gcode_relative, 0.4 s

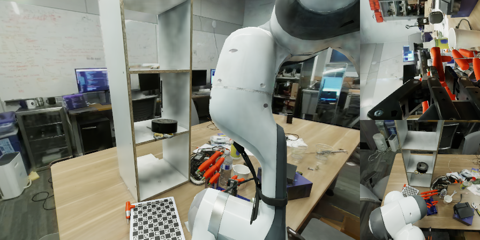R 400 -30 224, 45 -89 -5, 3 7 -100, 13. Camera 82 436 628, 78 -56 -29, -58 -81 0

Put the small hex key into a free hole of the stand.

G91 G1 X5.5 Y-0.6 Z-12.2 A-0.1 B0.0 C0.1 S0.0
